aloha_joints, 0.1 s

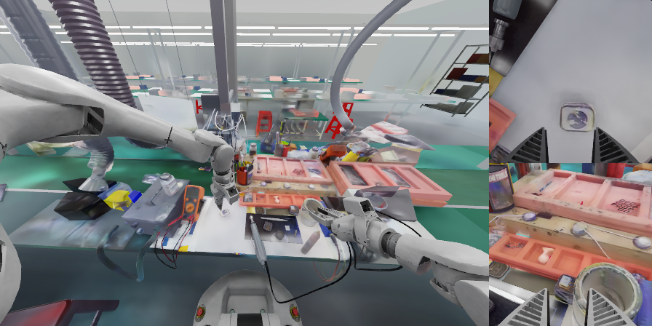R joints -97 -13 33 -162 17 -63 29, 378 -274 159, 75 23 -62, 29 -96 0, 37. L joints -54 37 127 -113 -3 16 -59, 464 114 83, 9 4 -100, -54 84 -1, 46. Base. Camera 51 25 655, 80 -1 -60, 0 -100 1
[-0.950, 0.640, 2.222, -1.973, -0.054, 0.272, -1.028, 0.38, -1.697, -0.220, 0.582, -2.825, 0.296, -1.108, 0.506, 0.31, 0.000, 0.000, 0.000]

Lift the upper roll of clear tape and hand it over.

[-0.942, 0.637, 2.161, -1.951, -0.155, 0.351, -1.040, 0.32, -1.697, -0.220, 0.582, -2.825, 0.296, -1.108, 0.506, 0.32, 0.000, 0.000, 0.000]
